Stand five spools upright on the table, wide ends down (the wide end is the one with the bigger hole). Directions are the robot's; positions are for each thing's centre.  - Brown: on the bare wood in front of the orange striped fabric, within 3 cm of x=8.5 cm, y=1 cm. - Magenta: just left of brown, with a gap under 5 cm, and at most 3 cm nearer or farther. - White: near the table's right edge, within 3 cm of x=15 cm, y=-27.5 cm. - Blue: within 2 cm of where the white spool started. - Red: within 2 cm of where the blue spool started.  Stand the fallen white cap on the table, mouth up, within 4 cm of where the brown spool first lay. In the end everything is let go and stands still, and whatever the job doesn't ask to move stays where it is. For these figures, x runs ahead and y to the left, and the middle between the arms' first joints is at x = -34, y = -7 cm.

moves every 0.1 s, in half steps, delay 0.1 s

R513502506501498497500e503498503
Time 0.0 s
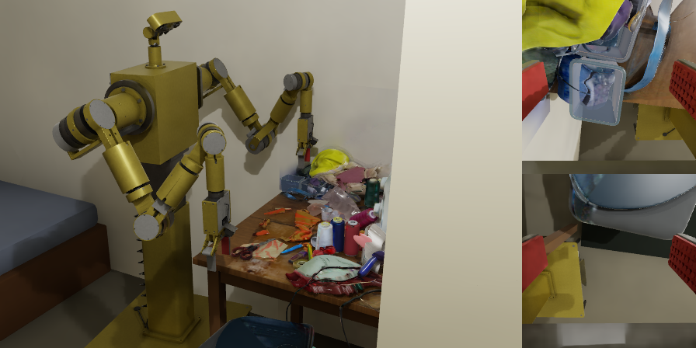C520 R469692595501600502466502406085e423662599 L540690796500600498467498406084e503661822

R547506525502494493500e512496510
R590508550502490487500e530490523
R626506574502484482500e540486535
R653502596500478477500e550478544
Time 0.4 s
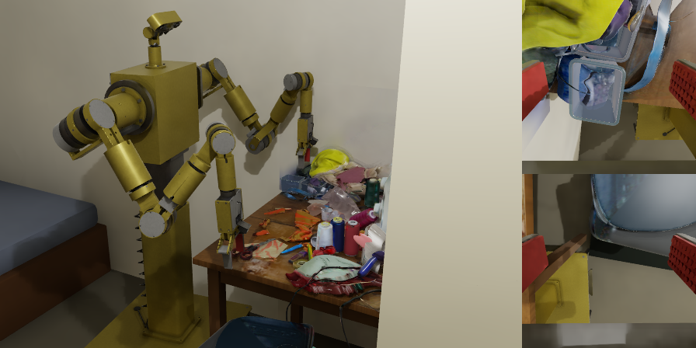C520 R487693605510599504472507404085e428660603 L540690796500600498467498406084e503661822

R668494612499476473500e552474549
R673486627496474470500e556468556
R667476634493472469500e553466558
R649470631491472469500e547464555
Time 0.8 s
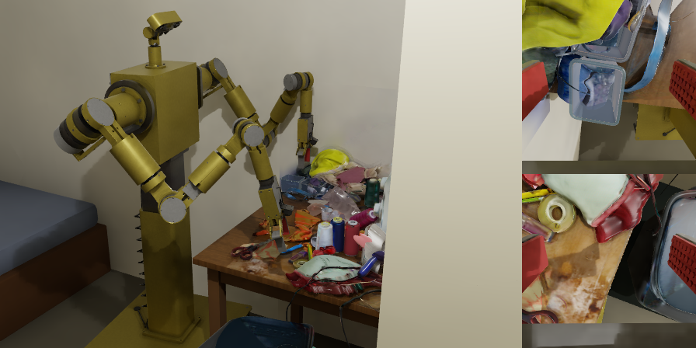C520 R524690631532595506492508401085e439654614 L540690796500600498467498406084e503661822

R632464625489474470500e540466553
R604466607491478474500e531470544
R575470586493482479500e520476533
R542482551495488487500e511486519
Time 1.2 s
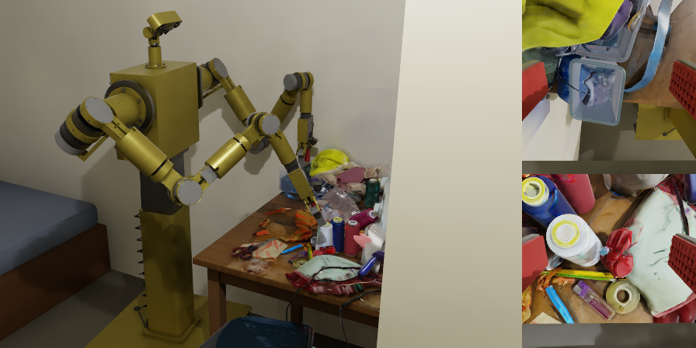C520 R548682654549587506509502400085e446647624 L540690796500600498467498406084e503661822

R515496518496494495500e502496506
hold
hold
hold
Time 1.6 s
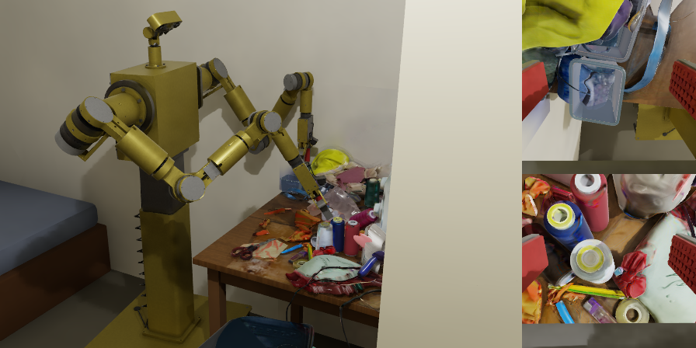C520 R550681657551586506512500401085e447646625 L540690796500600498467498406084e503661822

hold
R498512505
R496520512
R494526513e497500474
R496526512e499494462
R496524506
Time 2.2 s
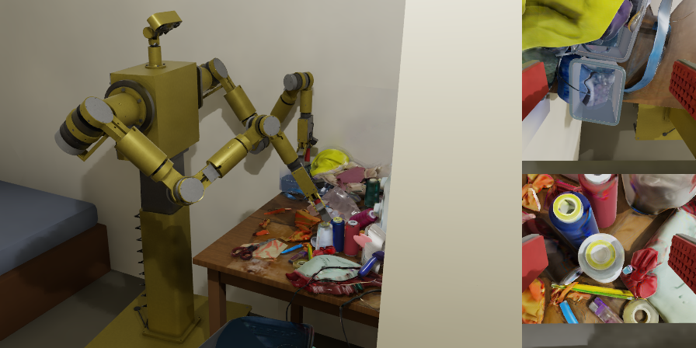C520 R549686659551586506512500401085e446647623 L540690796500600498467498406084e503661822

R496526512
R497516510e500492477
R499516503e502486470
R502526495
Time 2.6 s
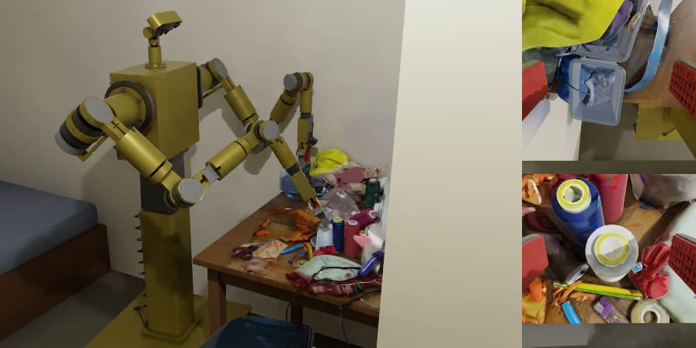C520 R549689662552585506512500401085e446646620 L540690796500600498467498406084e503661822

R502530499
R500530500
R502530499
R502530499
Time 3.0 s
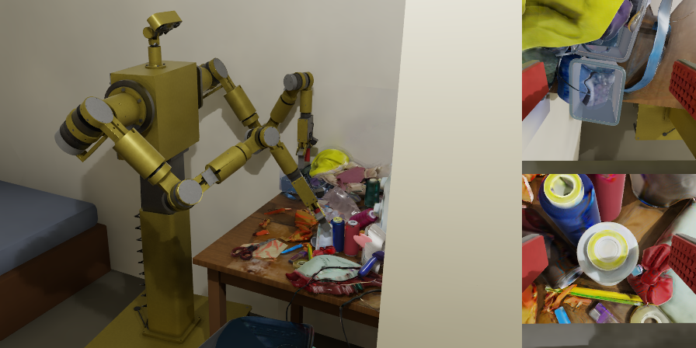C520 R550695662552585506512500401085e445647618 L540690796500600498467498406084e503661822

R500520500e497502491
R498512501e499498490
R499510498
R499506498502500499494
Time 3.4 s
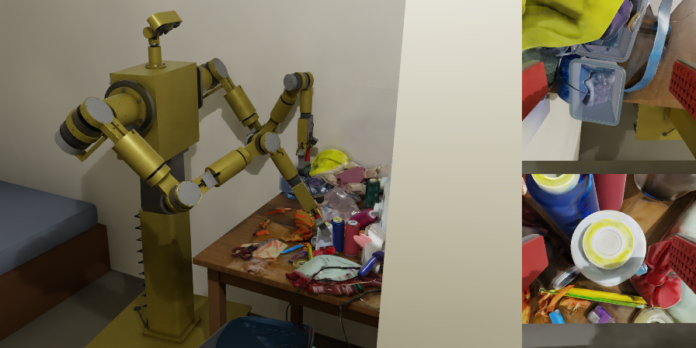C520 R550698662551586506512500401085e445648618 L540690796500600498467498406084e503661822

R500502500502500499494
R500502500501500502488
R500502500501500502488
R500502500500500500488
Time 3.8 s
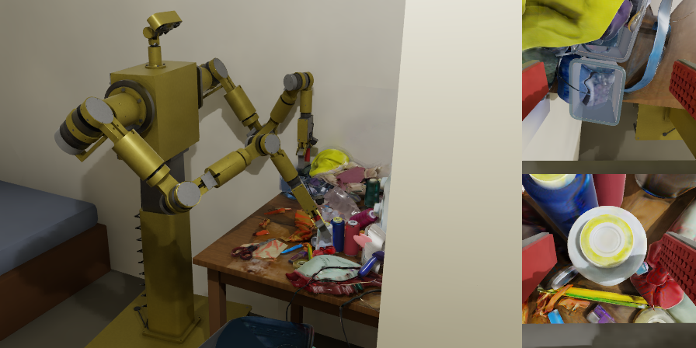C520 R550699662551586507512501401069e444648617 L540690796500600498467498406084e503661822

R500500500500500500488
R500500500500500500488
R499500498500500500488
R497502499500500500488
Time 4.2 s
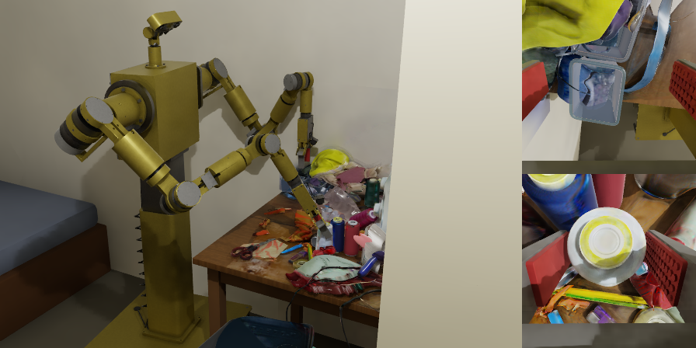C520 R550699662551586507512500401050e445648617 L540690796500600498467498406084e503661822

R500500500500500500488
R500500500500500500494
R500500500500500500494
R500462500500500500494
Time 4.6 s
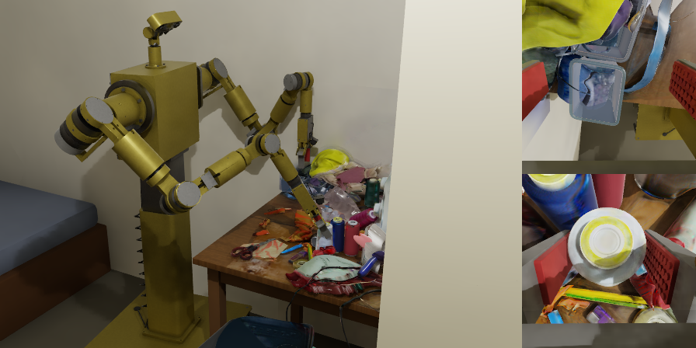C520 R550699662551586507512501401049e445647617 L541690796500600498467498406084e503661822

R500424500500500500504
R505408502
R503412501
R503448501
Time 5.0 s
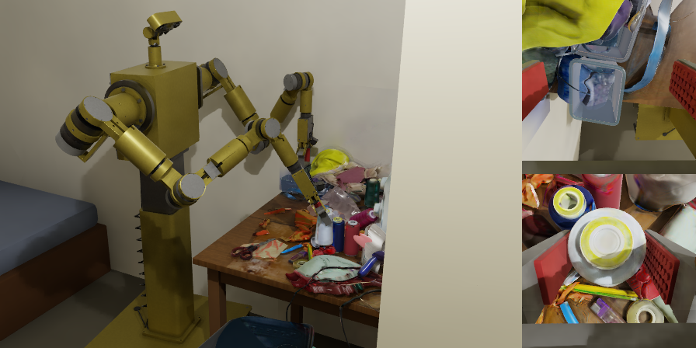C520 R549683661550586506512500401049e448642617 L541690796500600498467498406084e503661822

R503484501
hold
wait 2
R496502499e497506503
R482508498497500499500e488526508
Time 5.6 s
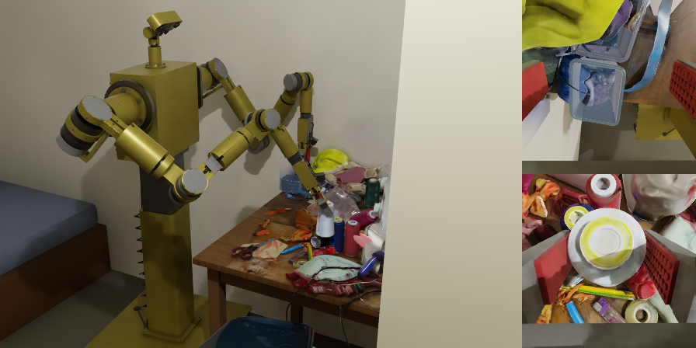C520 R549680661551586506512500401049e448641618 L541690796500600498467498406084e503661822

R463514496495500498500e476550515
R446518492494504496500e463568522
R432518482496508495500e451582528
R418520468499512498500e440586534
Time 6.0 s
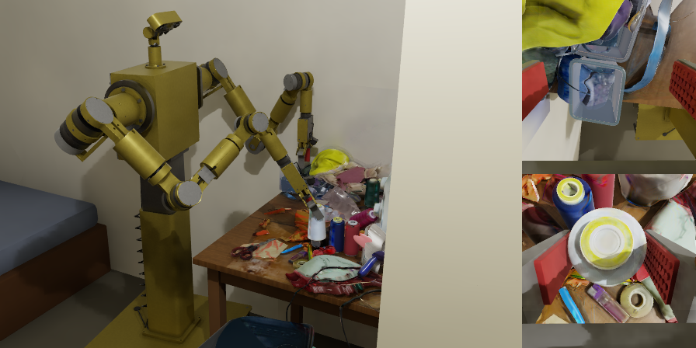C520 R539683658554584501509495401049e441653622 L541690796500600498467498406084e503661822

R408520452502520499500e431584540
R403522443504524501500e427576539
R397526439507526502500e426568537
R403526441508526504500e433554533
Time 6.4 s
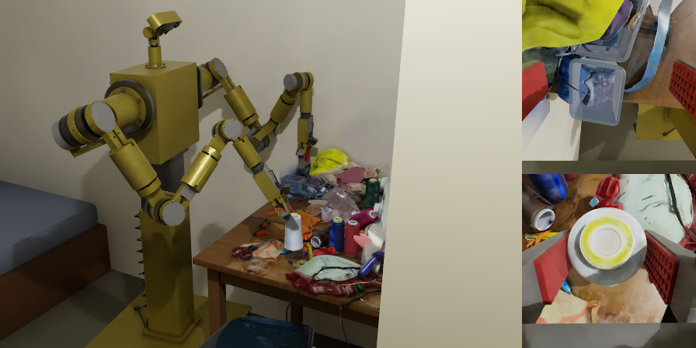C520 R518687646553584493492497400049e428668629 L541690796500600498467498406084e503661822

R419522452506522504500e448538527
R449514471503514503500e469522515
R480508490e487508507
hold
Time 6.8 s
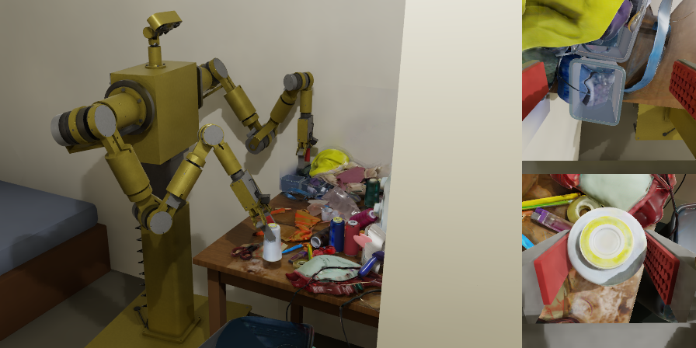C520 R507690639550586490481500402049e420675633 L541690796500600498467498406084e503661822

hold
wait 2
R500512500
R500524500
R499528498e488504455
